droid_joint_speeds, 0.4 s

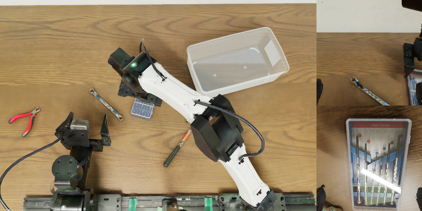R joints 46 136 119 -67 4 60, 349 87 58, 10 1 -99, -26 -96 -4, 94. L joints -2 2 0 -6 3 1, 244 237 162, 99 -7 -15, -7 -100 -1, 94. Camera 23 40 904, 33 -1 -95, -1 -100 0

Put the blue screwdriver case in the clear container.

[0.01, 0.15, 0.00, 0.06, 0.03, -0.01, 0.00, 0.00, 0.00, 0.00, 0.00, 0.00, 0.00, 0.00]
